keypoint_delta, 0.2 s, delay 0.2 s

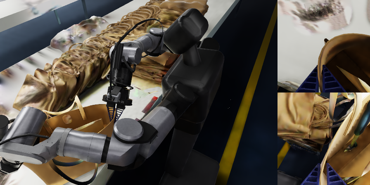R -110 625 428, -17 69 -70, -98 -5 19, 12. L -436 628 270, -55 82 14, 24 -1 97, 8. Camera 919, 0 72 69, 100 1 0

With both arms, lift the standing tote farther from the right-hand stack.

R500520500531504497475501507 L501521499505498532491499469
